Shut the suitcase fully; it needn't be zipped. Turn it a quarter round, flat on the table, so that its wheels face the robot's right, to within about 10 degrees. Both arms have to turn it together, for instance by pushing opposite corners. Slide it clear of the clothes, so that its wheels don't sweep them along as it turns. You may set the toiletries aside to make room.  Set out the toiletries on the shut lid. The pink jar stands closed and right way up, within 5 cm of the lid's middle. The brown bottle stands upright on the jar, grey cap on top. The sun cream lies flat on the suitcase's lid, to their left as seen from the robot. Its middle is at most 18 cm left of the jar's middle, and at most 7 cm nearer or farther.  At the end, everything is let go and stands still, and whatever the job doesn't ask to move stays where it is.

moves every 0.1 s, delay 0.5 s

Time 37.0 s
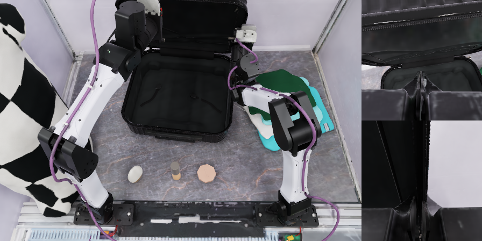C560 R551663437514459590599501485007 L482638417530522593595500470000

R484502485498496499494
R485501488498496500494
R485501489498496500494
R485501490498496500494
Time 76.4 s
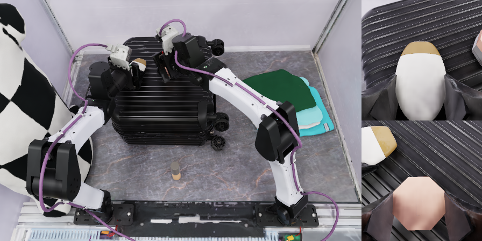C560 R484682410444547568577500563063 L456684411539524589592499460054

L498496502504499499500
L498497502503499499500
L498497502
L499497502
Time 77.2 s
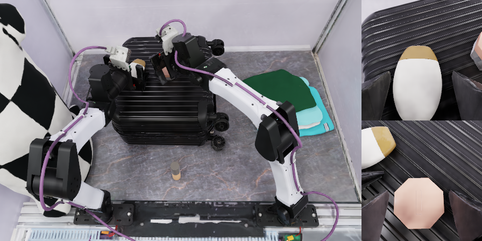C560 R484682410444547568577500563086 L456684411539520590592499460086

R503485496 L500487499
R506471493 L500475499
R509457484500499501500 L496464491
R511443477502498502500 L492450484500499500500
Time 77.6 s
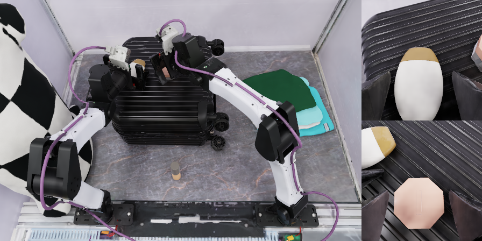C560 R484682410444547568577500563086 L455683412539519590592499460086

R513455465502496502492 L487452473
R514467455503494503492 L484460466500499501500
R512479448503492504494 L484475463498499501500
R505489459503493503500 L490490471495501502500
R500491465504492504494 L492499470494502502500
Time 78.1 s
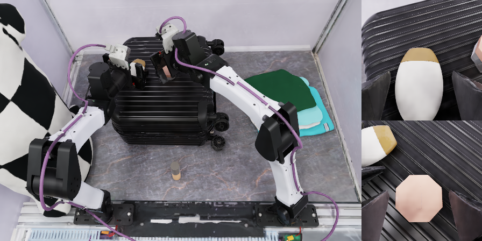C560 R485679408445549567577499563086 L455682411539521590592499461086

R498494466504492505494 L492504468492503502500
R502501458503491504495 L489503463493502502500
R500494465504492505500 L492502467494503502500
R499486466506492506495 L496503470495503503500
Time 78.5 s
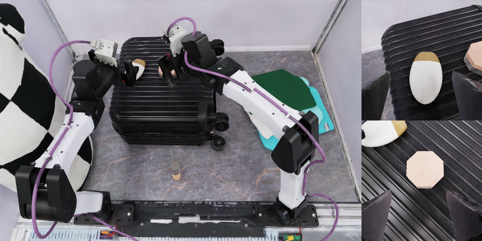C560 R492672396443550565575500566079 L449668403535516592594500465086

R499486466506492507495 L498507474494504503500
R502494459505492506500 L496510475493504503500
R500495466504493505500 L497509478494504503500
R499493466504492505500 L500508484495504502500
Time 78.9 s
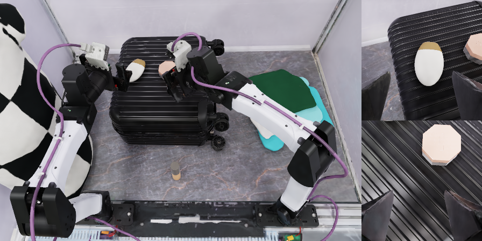C560 R494676384440551561571500570073 L444665396533519592594499467086

R500493465504492505500 L505509489496504502500
R502500458503491504500 L506509492496504502500
R501499465503493504500 L505508493497504502500
R501496466503493505500 L505507493497504502500
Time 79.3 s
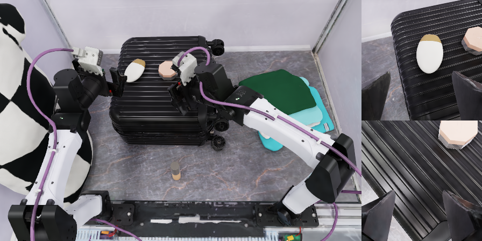C560 R497676373435548559567500574068 L442664390532521592595499468086

R501498466503493505500 L505506494498504502500
R503503459502492504500 L504503495499503501500
R502501467502494503500 L502501497
R502502468502494504500
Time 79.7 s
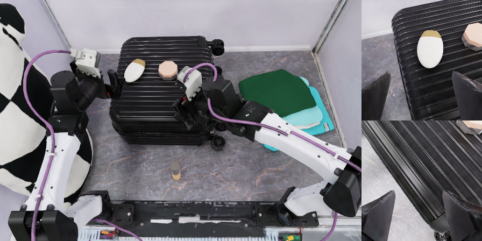C560 R499676361430546555562500578068 L441664388532523592594498467086

R503506468502495504500
R505515462501494503500
R503510470501496503500
R501512476501497505500
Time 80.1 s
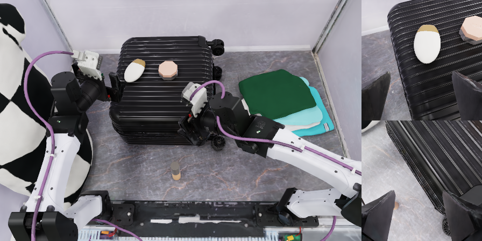C560 R501677349425544550556500583068 L442666387535525590593499465086

R500519480501498505500
R500531476501497504500
R499523481501498504500
R496521488502499506500
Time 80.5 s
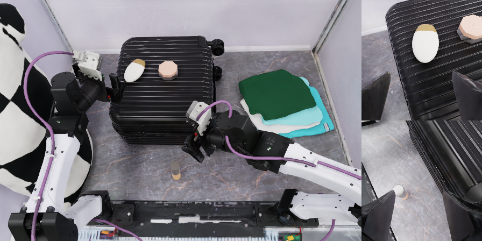C560 R503681338421543544548499588068 L442666386536525590593499463086

R494523495502499508500
R494533495502499507500
R494526496501499506500
R491522497502498508500
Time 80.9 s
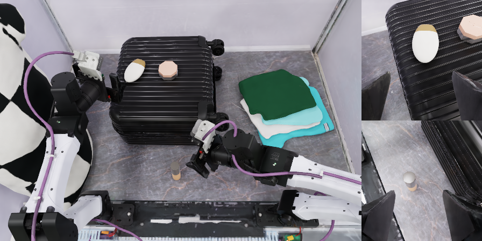C560 R505689329418542540543499590068 L442666386536525590593499463086

R489519500502498509500
R489525500502498508500
R491525499501498506500
R490512499501498507500
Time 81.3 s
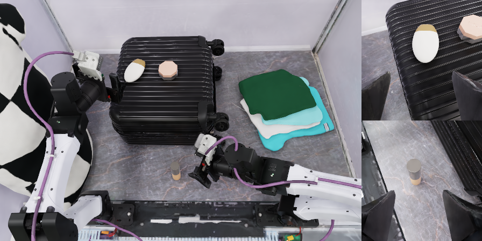C560 R507703325417542538541498591068 L442666386536525590593499464086

R489505499502497508500
R490503499502497507500
R492506498501497506500
R494508498501498504500
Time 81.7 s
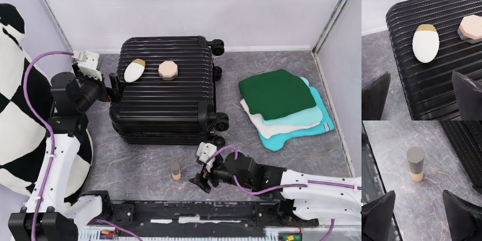C560 R506711325416539538541499591068 L442666386536525590593499464086

R494506498501498504500
R494506498501498504500
R495506498501498503500
R495507497501498503500
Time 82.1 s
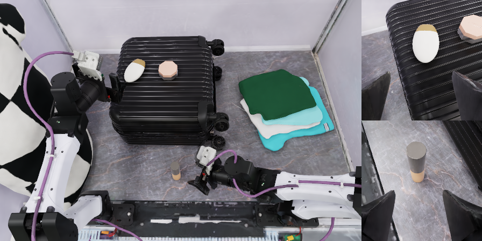C560 R505715325415536537540499592068 L442666386536525590593499464086

R495504497501498503500
R495502497501498503500
R496499498501498502500
R496498498500498502500
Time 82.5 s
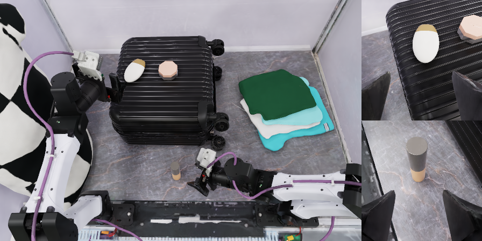C560 R505718325414535537540500592068 L442666386536525590593499464086

R497500497
R497500497
R497500498
R498501498
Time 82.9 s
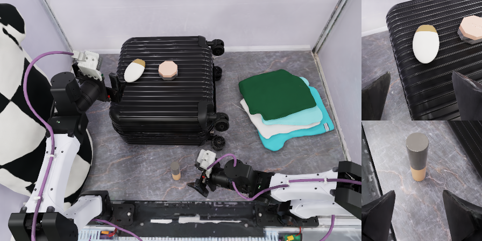C560 R504720325414534537539500592068 L442666386536525590593499464086

R499501498
hold
hold
hold
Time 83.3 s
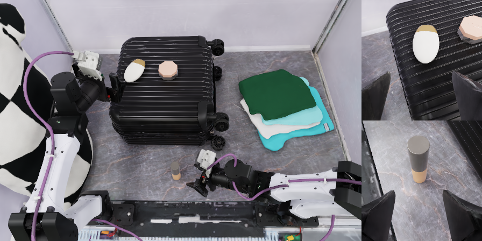C560 R504719325413533537539500592068 L442666386536525590593499464086

hold
hold
R489506504
R477511509
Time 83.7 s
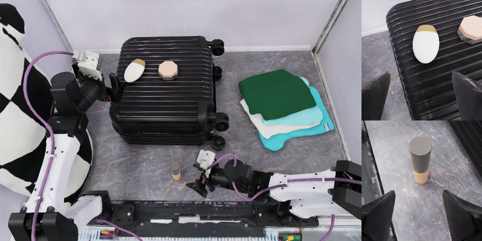C560 R503719324412532536538500593068 L442666386536525590593499464086

R467514512
R459503516502500504500
R457487517504500509500
R458479517505500511500
R464482515504500509500
R469487513503500507500
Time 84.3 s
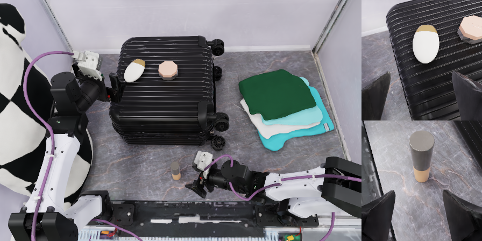C560 R502725325414538535537500593068 L442666386536525590593499464086

R476487510503501506500
R483487508503501505500
R488486506503501505500
R489485507502501505500
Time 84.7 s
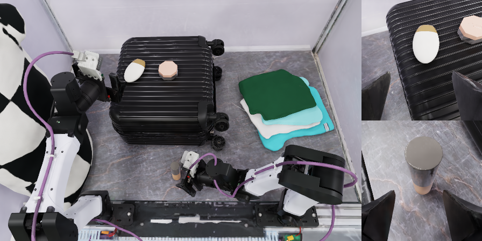C560 R493730328414538534537500593068 L442666386536525590593499464086

R490487507502501504500
R491488507502501503500
R492490506502501503460
R496494505501501502460
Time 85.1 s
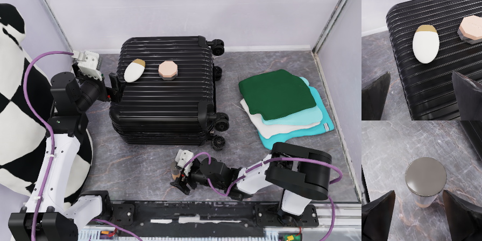C560 R489730329413537534537501593068 L442666386536525590593499464086

R499498503501501500460
R500501501500500500470
R500501500500500500471
R500500501500500500472
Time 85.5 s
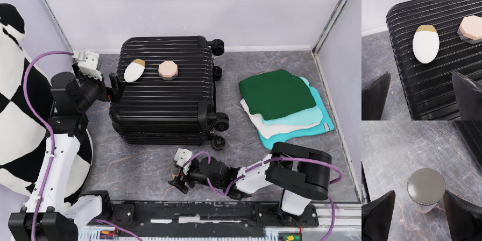C560 R487728330412534534537500593063 L442666386536525590593499464086

R500501500500500499472
R500493500
R500485500
R501475500
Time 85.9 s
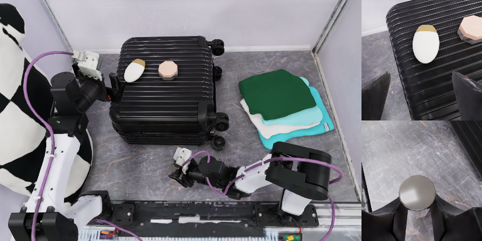C560 R486727330412532535537500593030 L442666386535525590593499464086

R502465499
R500457500
R500457500
R501465500
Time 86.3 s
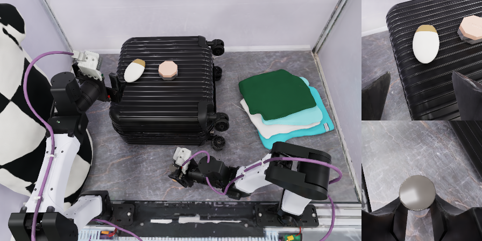C560 R486727330412533535537500593029 L442666386535525590593499464086

R503474499
R504484498
R504490498
R503492499
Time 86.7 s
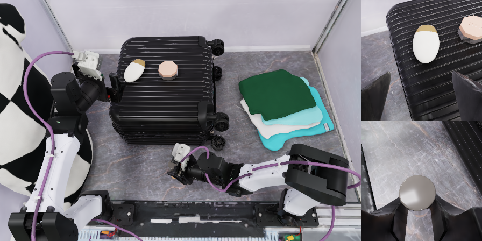C560 R485718330412532535537500593029 L442666386535525590593499464086

R502491500
R500488500501500503490
R499487500501500504490
R499489501501500504490
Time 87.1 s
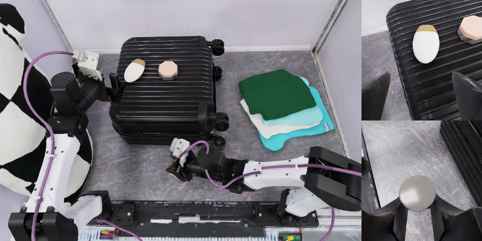C560 R485712330412533535537500593029 L442666386535525590593499464086

R498493501
R498497501
R499499501
R498498501
